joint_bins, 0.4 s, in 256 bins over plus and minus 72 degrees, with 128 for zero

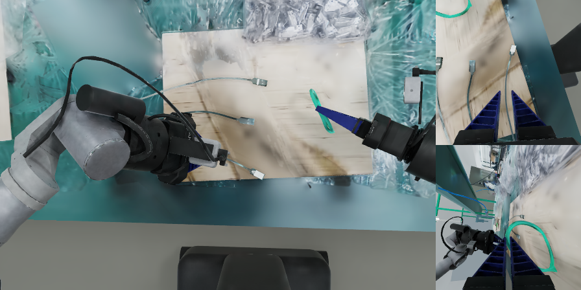R joints -18 -34 19 -58 -133 64 -130, 390 -129 83, 46 87 -17, 11 -25 -96, 9. L joints -35 45 -45 -94 76 64 153, 309 78 32, -9 -54 -84, -99 17 0, 23. Camera 303 -9 856, 3 8 -100, 2 -100 -8

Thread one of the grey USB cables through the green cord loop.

128 128 128 128 128 128 128 0 124 130 121 132 133 122 131 55
